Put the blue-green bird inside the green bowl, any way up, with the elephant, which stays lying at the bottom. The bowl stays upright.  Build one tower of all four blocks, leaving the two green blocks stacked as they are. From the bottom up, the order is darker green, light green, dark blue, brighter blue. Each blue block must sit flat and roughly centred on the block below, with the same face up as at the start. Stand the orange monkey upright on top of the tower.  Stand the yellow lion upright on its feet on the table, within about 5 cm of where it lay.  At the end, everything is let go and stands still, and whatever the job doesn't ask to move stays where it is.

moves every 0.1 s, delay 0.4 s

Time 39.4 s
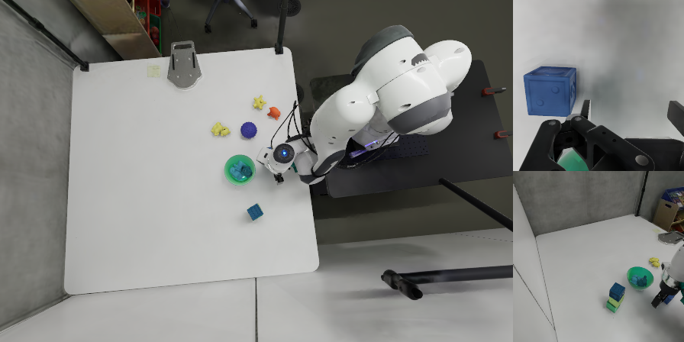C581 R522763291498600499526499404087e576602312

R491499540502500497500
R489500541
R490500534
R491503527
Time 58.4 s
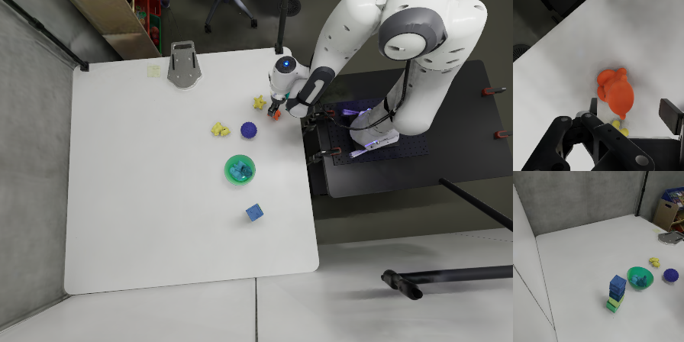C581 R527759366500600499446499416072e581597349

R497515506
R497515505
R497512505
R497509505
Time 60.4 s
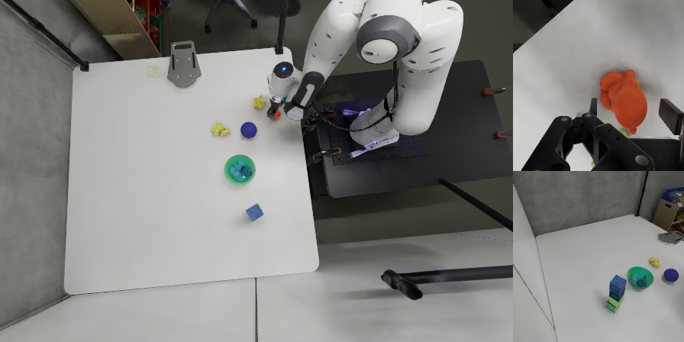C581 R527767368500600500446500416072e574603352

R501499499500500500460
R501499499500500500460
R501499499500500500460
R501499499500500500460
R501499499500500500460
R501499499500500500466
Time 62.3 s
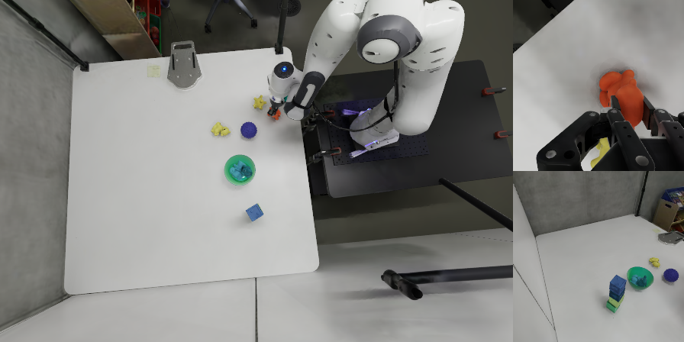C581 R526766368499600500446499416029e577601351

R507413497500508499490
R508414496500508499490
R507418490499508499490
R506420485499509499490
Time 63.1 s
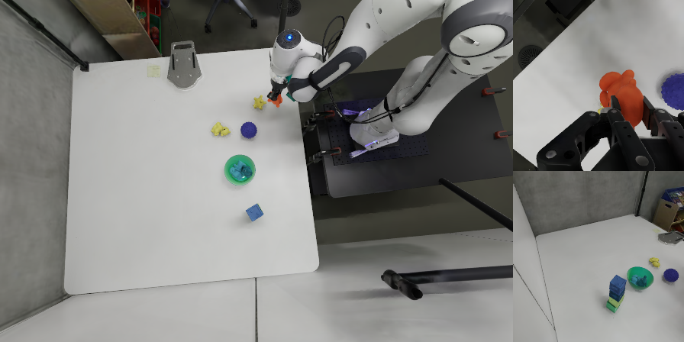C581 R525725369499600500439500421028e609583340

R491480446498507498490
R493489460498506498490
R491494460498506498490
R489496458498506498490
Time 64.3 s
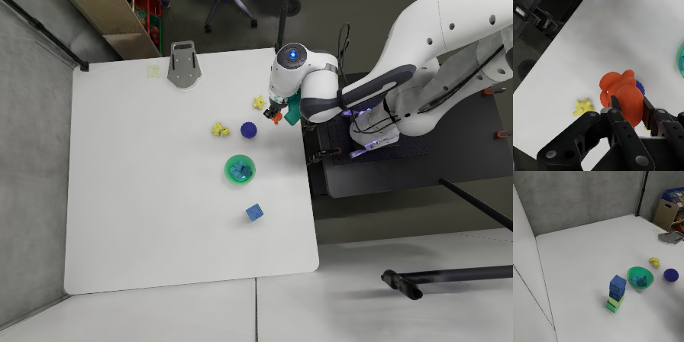C581 R520706337497600502429500429028e625580330

R485500446497506497490
R487501454497505496490
R487501452497505496490
R486501451497506496490
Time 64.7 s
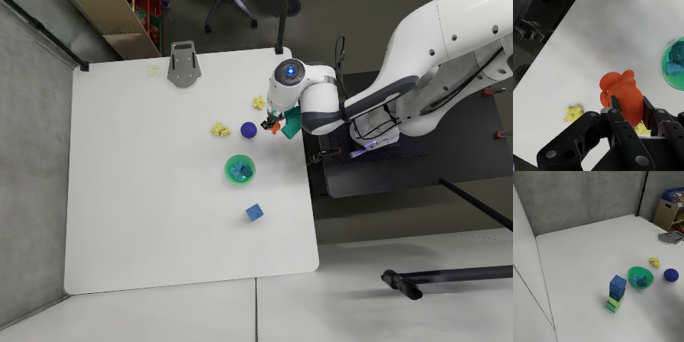C581 R518705326497600503427499431028e623580329

R485500445497506496490
R487501454497505496490
R487501453498505496490
R487501451498506496490
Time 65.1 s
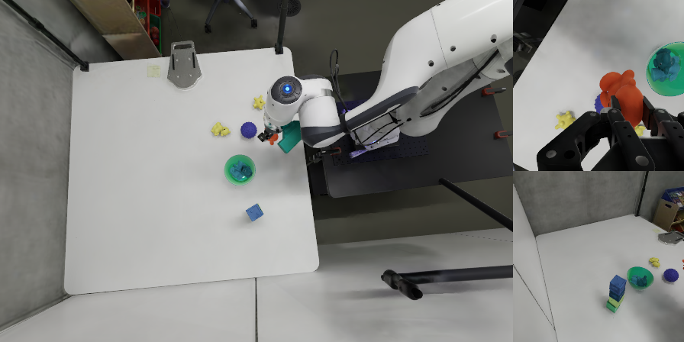C581 R515704315497600502425499434028e620580328

R486501446498506496490
R488502455499505496490
R487502455499505496490
R486502453499505496490
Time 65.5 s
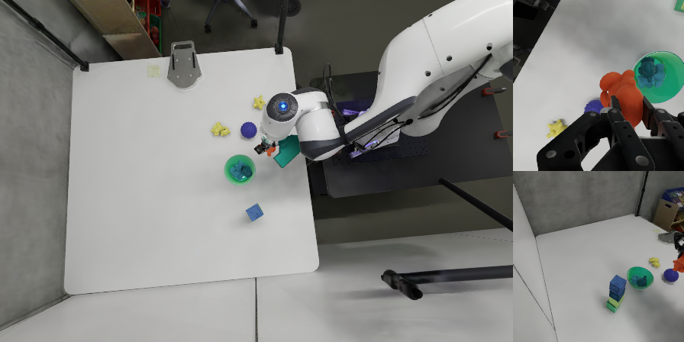C581 R512704303497600501423498436028e616581327

R485502447499505497490
R488502456499504497490
R489503454500504496490
R488503453500505496490
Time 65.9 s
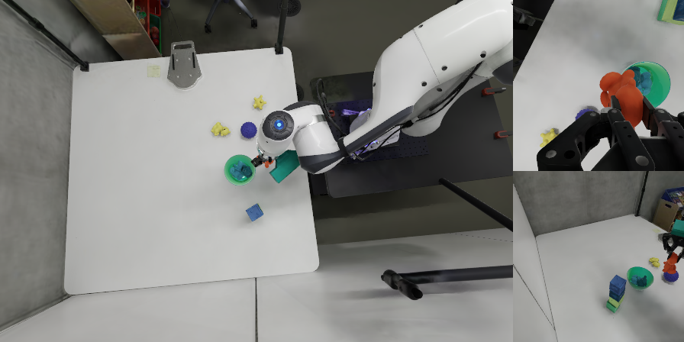C581 R510703291497600500421498439028e612582326

R486502447500506496490
R488503455499505496490
R488503454499505496490
R487504452500505496490
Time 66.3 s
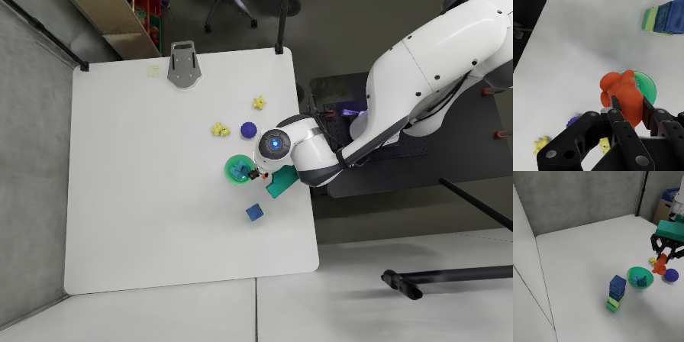C581 R507703280497600501419498441028e606583324

R487503447500506496490
R489504455500505496490
R489505453500505496490
R488506452500505496490
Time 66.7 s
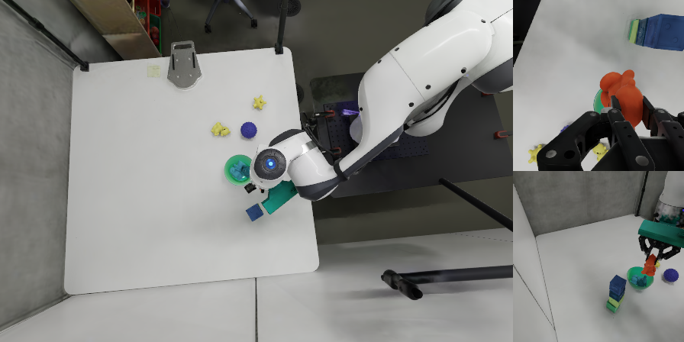C581 R504702269497600500418497444028e601585322

R487505449500505496490
R490506458500505496490
R491510463500505496490
R492514468500505497490
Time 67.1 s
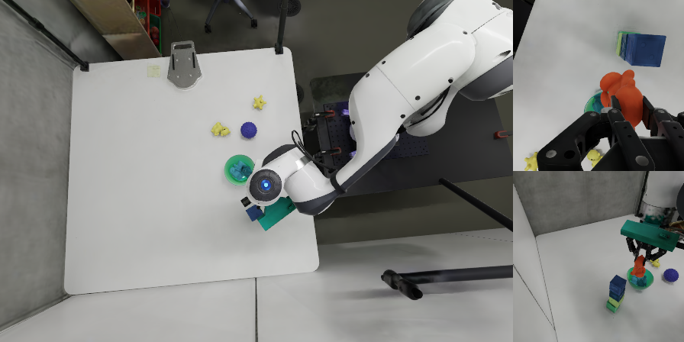C581 R502702258497600500416497446028e595588320

R493513475501504497490
R495516478501503497490
R496517481501503497490
R496516484501503497490
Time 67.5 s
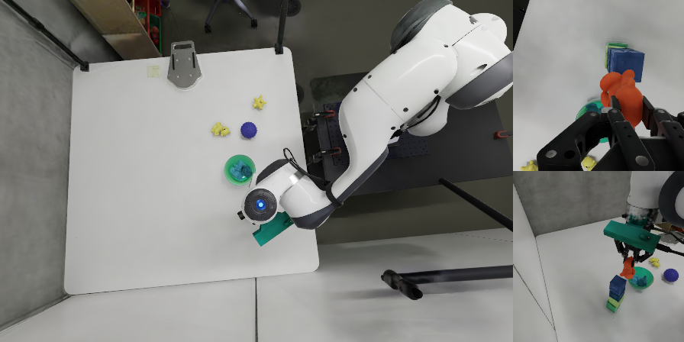C581 R499703248497600499414497448028e589591317

R497516487501502497490
R497516488500502497490
R497516490500502498490
R496516490
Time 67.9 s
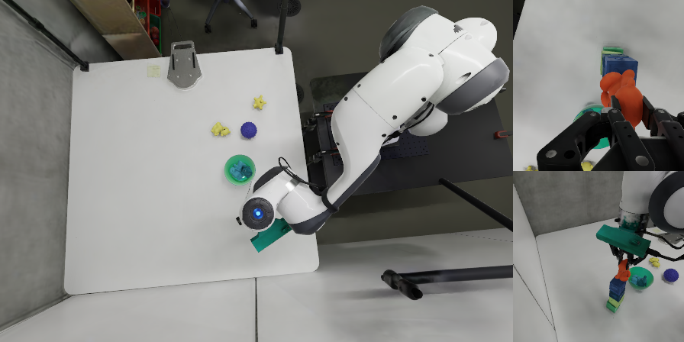C581 R499706245498600500414498449028e586594315

R496516489
R496515489
R496513489
R496510489
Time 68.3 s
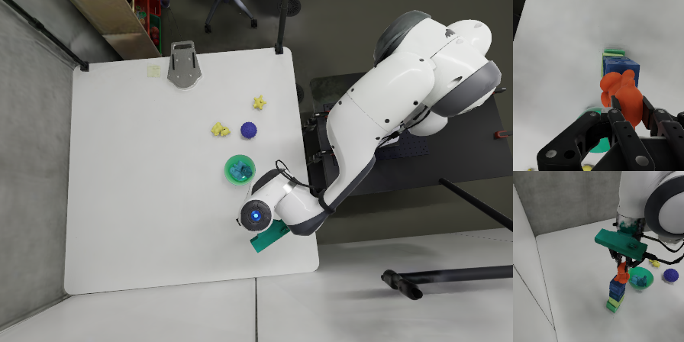C581 R499709245499600500414499449028e584595315

R496509489
R496507489
R497507490
R497505493
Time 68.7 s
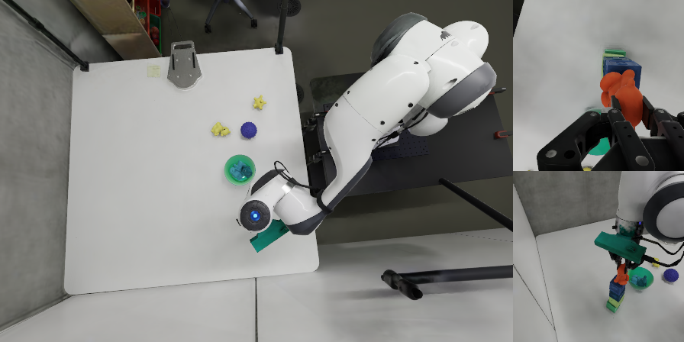C581 R499711244499600500414499449028e583596314

R497503497
R498501500
hold
R501498501
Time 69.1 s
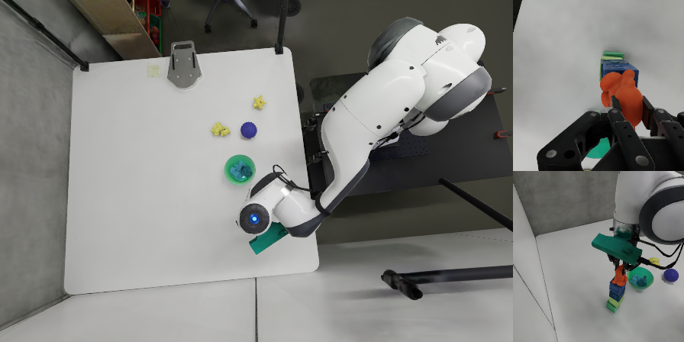C581 R498712242500600500413500450028e582597313

R502498501
R502498501
R502499501
R502499501
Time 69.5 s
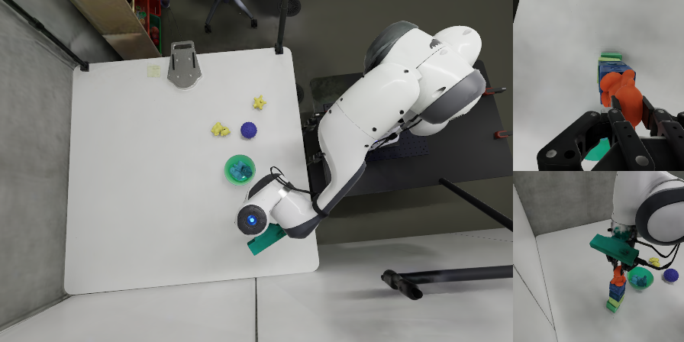C581 R497713241500600500413499451027e581598313

R502499501
R502499501
R502499501
R504500501
R506501502
R506502502
R505503502
R505503502501500500533
R504502502500500500533
R504502502500500500533
R503502503500501500526
R503502503500501500517
R503501502500501500509
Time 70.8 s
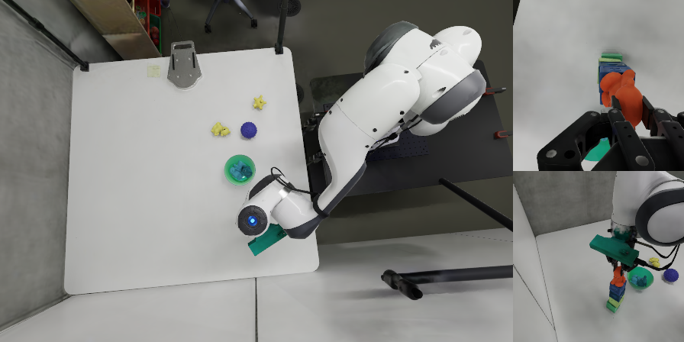C581 R498713241500600500413500450035e581598312

R502500502
hold
hold
hold
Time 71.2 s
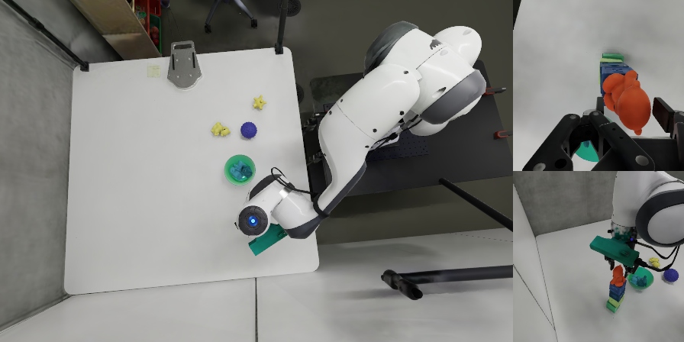C581 R498714241500600500413500451061e581598312

hold
hold
hold
R499485501500500500510
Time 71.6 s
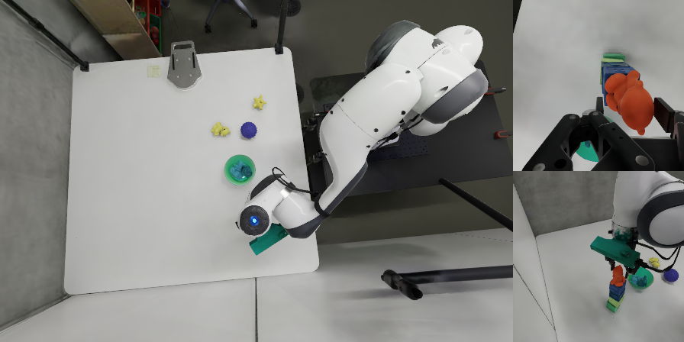C581 R499714242500600500413500451061e582597313

R499469500500500500510
R498461504500500499510
R499457508
R501469506
R502482503500498497500
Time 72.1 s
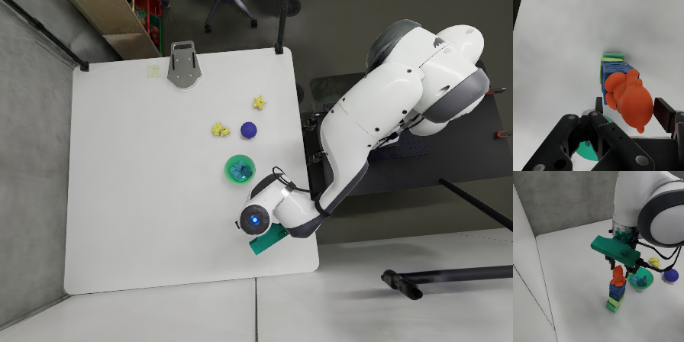C581 R498712242499600500413499451071e583596313

R503493499500497497500
R504499497500497496500
R504501498500497496500
R504501498500497496500
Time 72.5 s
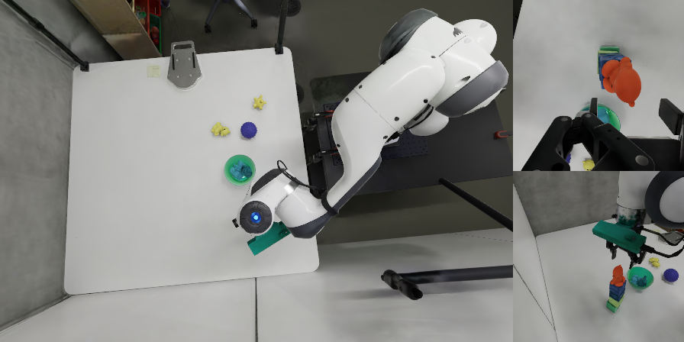C581 R497701245497600500412497453072e587593315

R502500497499498497500
R500500497
R498500497
R498501497
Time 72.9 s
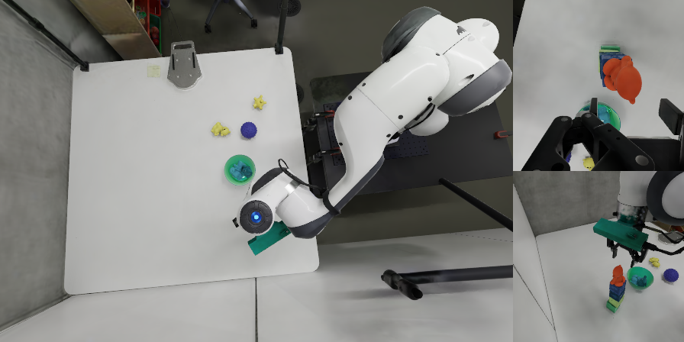C581 R498701245498600501413499452072e587593315

R498501498
R499501498
hold
hold
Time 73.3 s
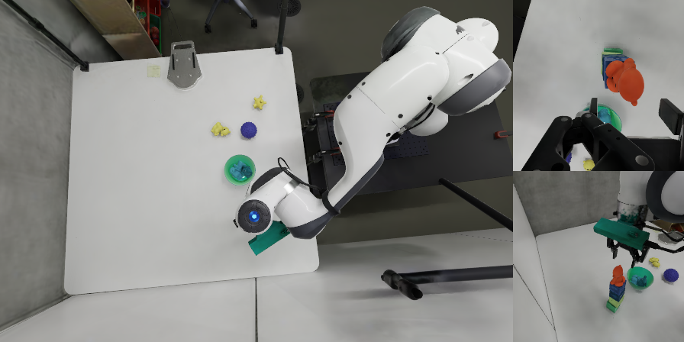C581 R498701244500600500413500451072e587593315

hold
hold
R497503503e499501500
R488514510499498501500e494504500
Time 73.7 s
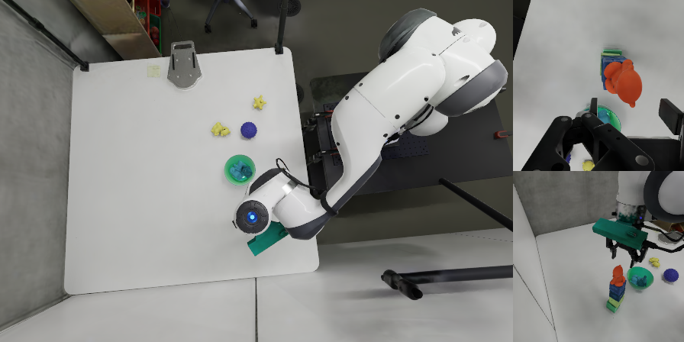C581 R498701244500600499413500451072e586594315

R475531522498496502500e487508500
R459551537497493505500e479514500
R447570553497491508500e473520499
R442584570498488510500e469524498
R443590585501486512500e467528497
R447589600504484515500e468530496
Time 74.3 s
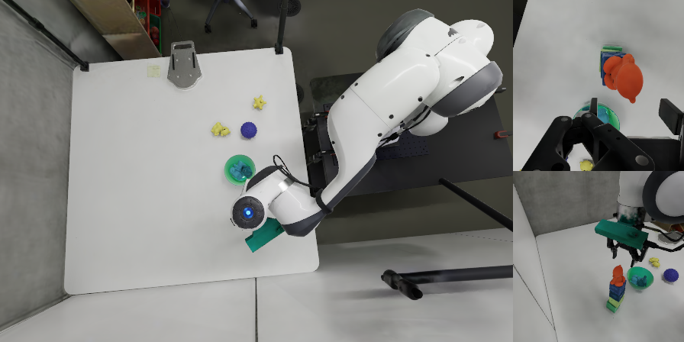C581 R493706249499600499415499448072e583596315

R454583611508482517500e470531495
R462572620512480518500e474530495
R471558623516479518500e477529494
R479543620518479517500e481527493
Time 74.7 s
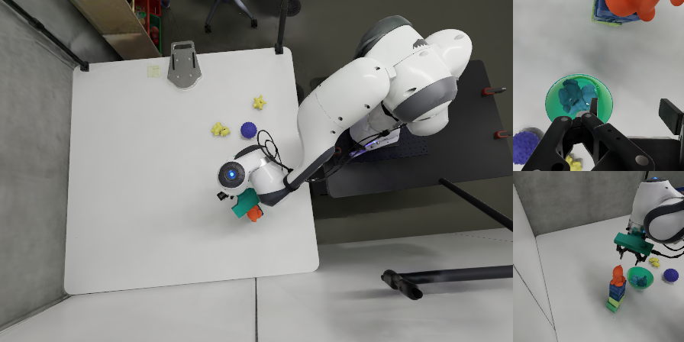C581 R475732275490599497422491438072e573604316

R486527610520480515500e485524492
R492514594519482513500e489520492
R496504572517484511500e493514491
R498497545512488508500e497508491
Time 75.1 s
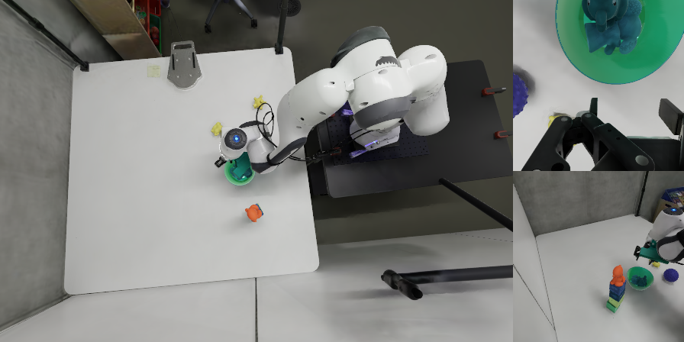C581 R465754315474596508437489423072e564614317

R500494520507492506500e501503491
R501492504504495504500
R501491497502496503500
R502491497502497503500
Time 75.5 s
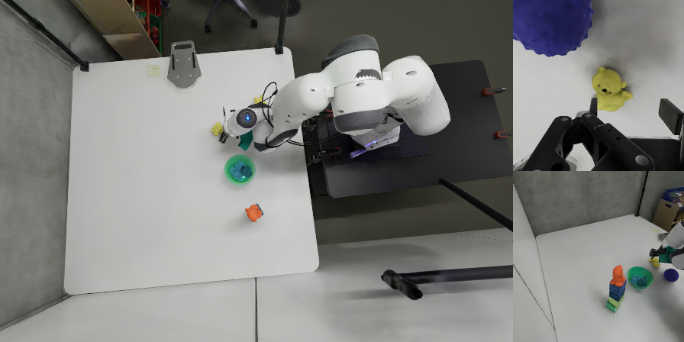C581 R463760343464591520450499414072e560620317

R502492498502498503500
R502492500501498503500
R503494499
R503495499
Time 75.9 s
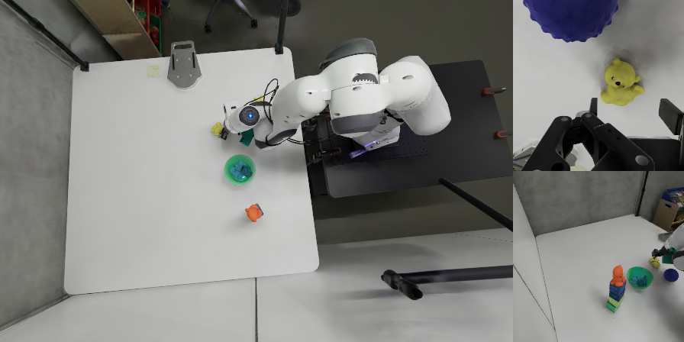C581 R462760344462590520452500412072e559621316

R503496500
R502496500
R501496499
R501497499
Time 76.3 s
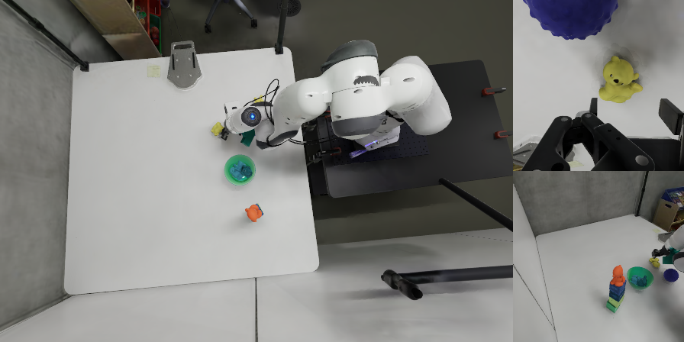C581 R463759344460589521454500411072e559621315

hold
hold
hold
hold
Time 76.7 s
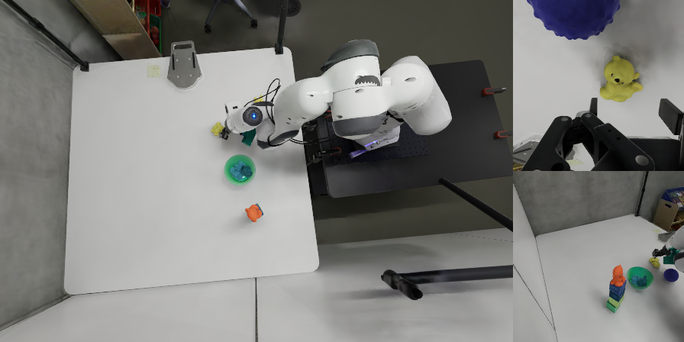C581 R463758344459589521454500411072e560620315

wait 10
R496515502500495500514
R493528504500491500514
R490537506500489500512
R487532507500491502500
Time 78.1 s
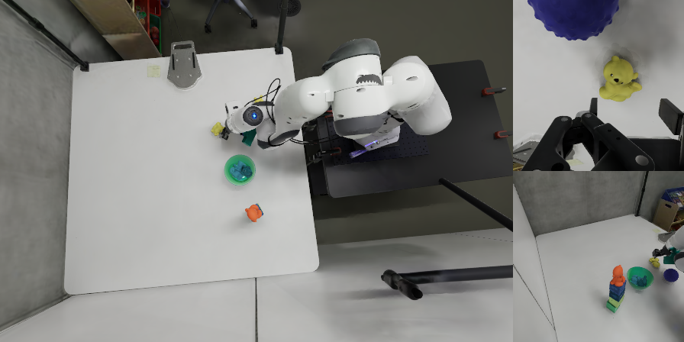C581 R463758344460589520454500411072e560620316

R484530507500492503500
R483526503500493503500
R484523501500494503500
R485520500500496503500
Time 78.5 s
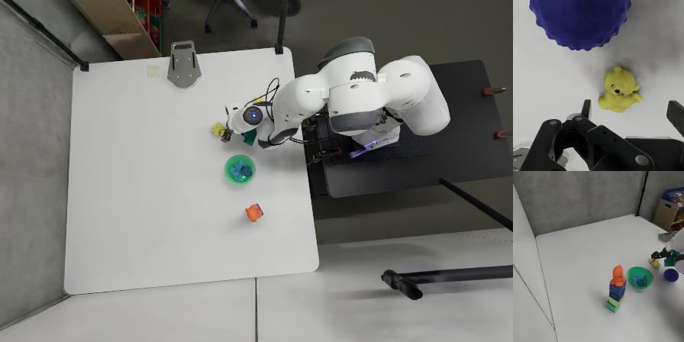C581 R464765344461590517461501408086e557623319

R487518501500497504500
R488517501500498504500
R489516501499498503500
R489515501499498503500
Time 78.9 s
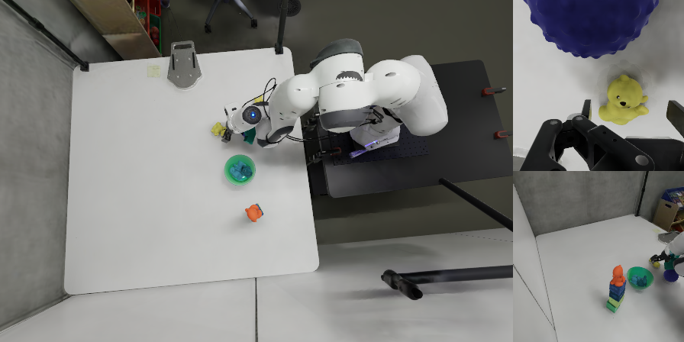C581 R463771345460590516465501406086e554629322

R489514502499499503500
R490513502500498503500
R491511501500498503500
R492508501499498503500
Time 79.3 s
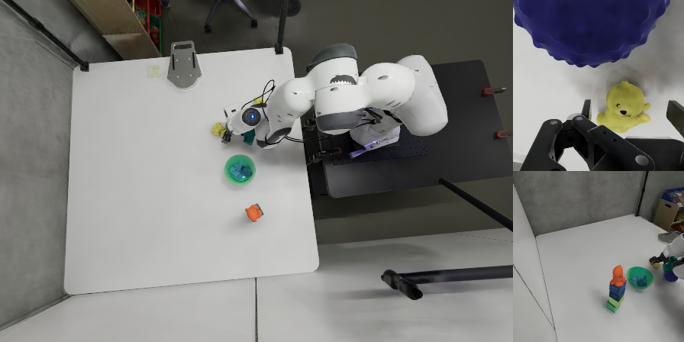C581 R462774345460590516466501406086e553632322

R492506501499499503500
R492504501499499503500
R492504501499499503500
R493504501499499503500
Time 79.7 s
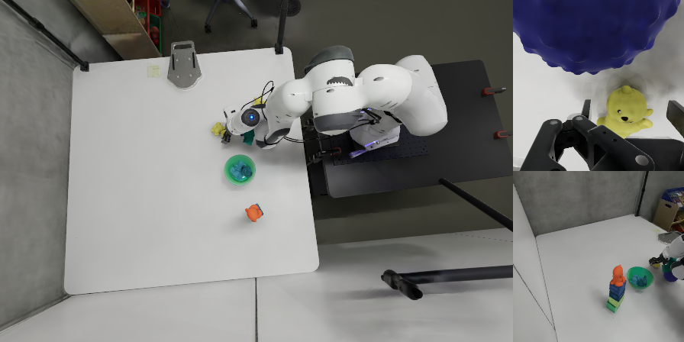C581 R461777345460590516466501406086e552634322

R494505501
R496504501
R497503500
hold
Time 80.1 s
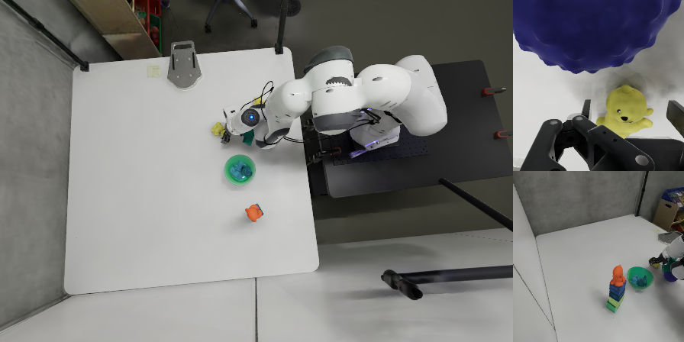C581 R460777345459590515466501406086e552635323

R500499498
R501498498
R501498499
R501498500
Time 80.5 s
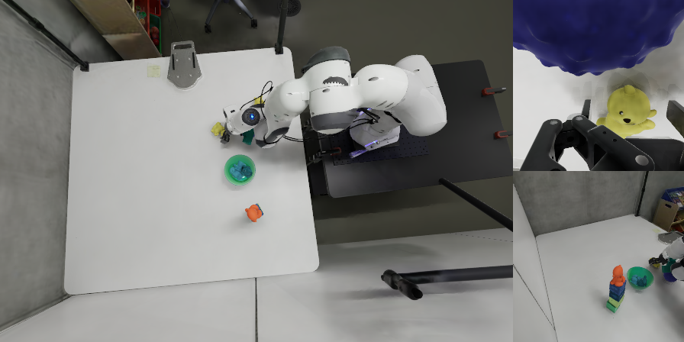C581 R459778346457589515467500406086e551637324

R501498500
R502498500
R502498500
R502498500
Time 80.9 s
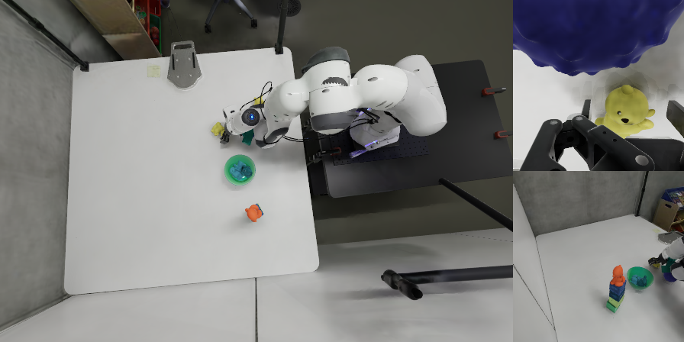C581 R459778346457589514467499406086e551637324

R502498500
R502498500501500500460
R502498500501500500460
R502498500501500500460
R502499501501500500460
R502499501501500500460
R502499501500500500460
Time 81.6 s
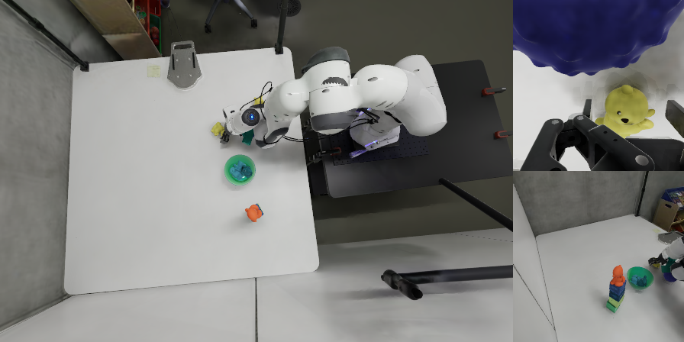C581 R459778346457589514467499406075e551637324

R502500501500500500460
R502500501500500500460
R501500501500500500460
hold
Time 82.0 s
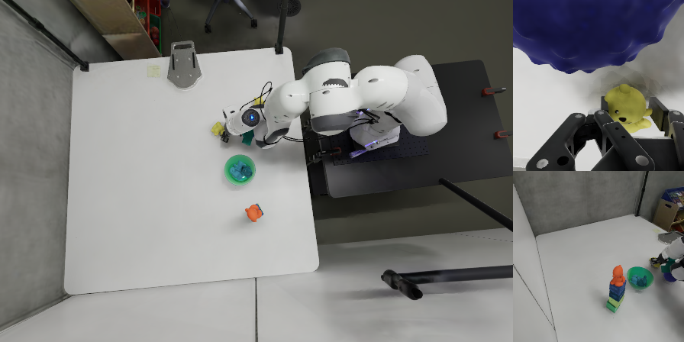C581 R459778345457589515467500406051e551637323

hold
hold
hold
R501493499
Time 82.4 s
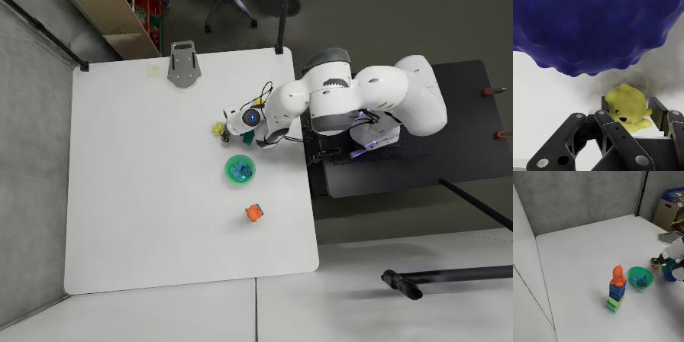C581 R459778346457589515467500406051e551636324

R503486499
R504483498493504497490
R504482497486507494490
R505483497480510491490
R504481501477511490490
R503479504477511490490
R502479502477511490490
R501481499476510490490
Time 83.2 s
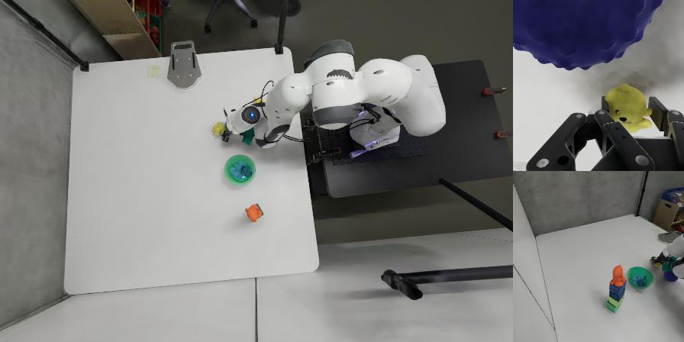C581 R461775344461592509461492408051e553631331

R499484497476510491490
R496485497476511491490
R493487499476512491490
R490490499475512491490
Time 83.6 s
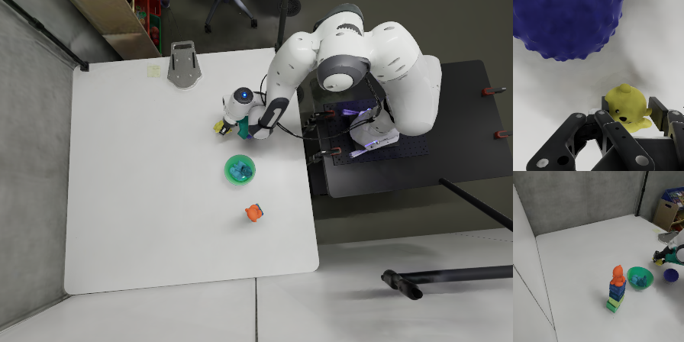C581 R463769345470595491447476419051e558626352

R488492499474512492490
R485494500474512493490
R484495501473513493490
R482496502473513493490
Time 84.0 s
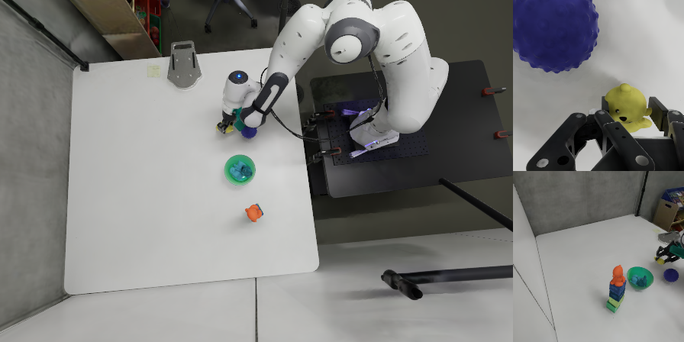C581 R465764344477594473435465433051e563626366

R480496502473513493490
R479496503473514493490
R478496504472514493490
R476496506472515493490
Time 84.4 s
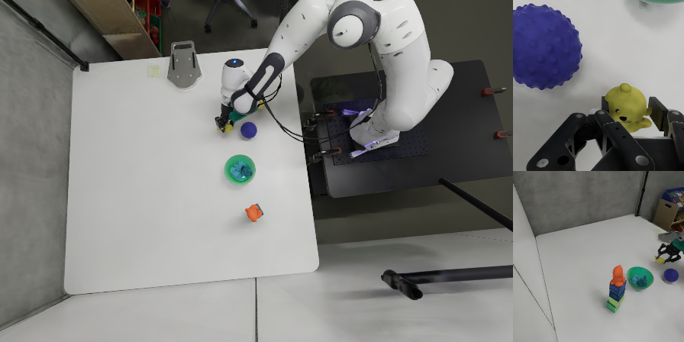C581 R465762343481587455424458451050e566631376

R473497508472515493490
R472498509472516493490
R473499509472516492490
R475500509473516492490
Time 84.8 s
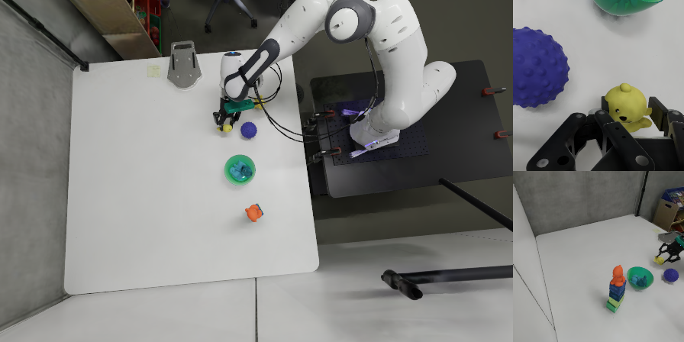C581 R464762342482576437415456471050e568639383

R477501509473516492490
R480503509477514494490
R482504510481512496490
R484504510485510497490
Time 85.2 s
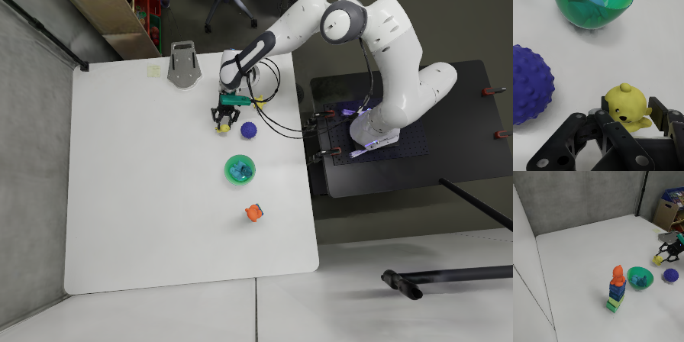C581 R461762343479561424409459492050e569649387

R485503510487508498490
R486499511490506499490
R487496511492505500490
R488495512494505500490
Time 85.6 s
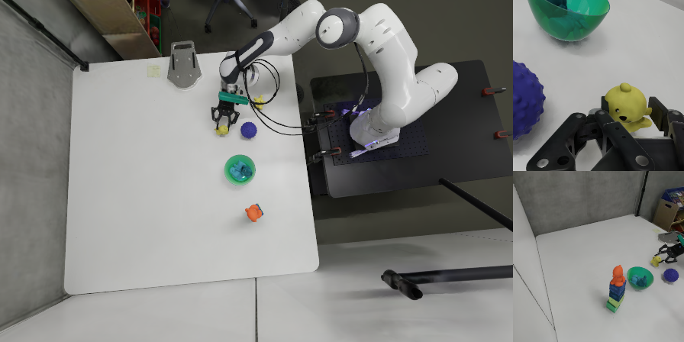C581 R459765342475550417407465507050e569658389

R489494512495504500490
R490494511495504500490
R491494511495504500490
R492496510496503500490
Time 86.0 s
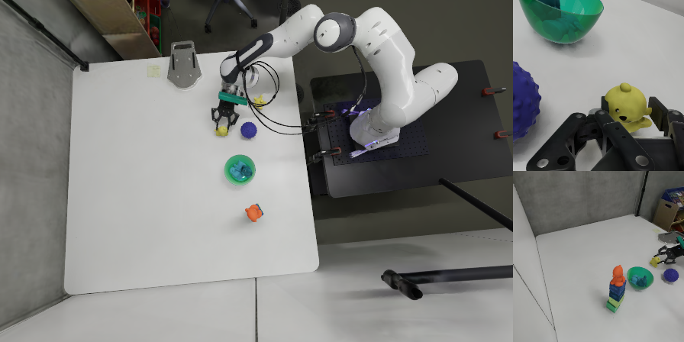C581 R458766342474546415406466511050e569662389

R495498507497502500490
R497500504
hold
hold
